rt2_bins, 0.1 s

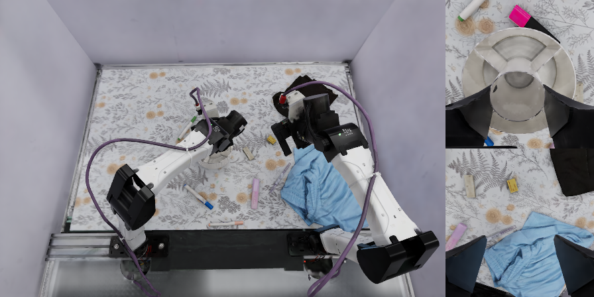R 319 -215 192, 54 18 -82, 49 -86 13, 93. L 338 50 101, 52 21 -83, 34 -94 -3, 62. Camera 4 9 896, 37 0 -93, -1 -100 -1

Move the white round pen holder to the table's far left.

0 128 128 128 128 128 128 0 129 130 138 128 129 130 197
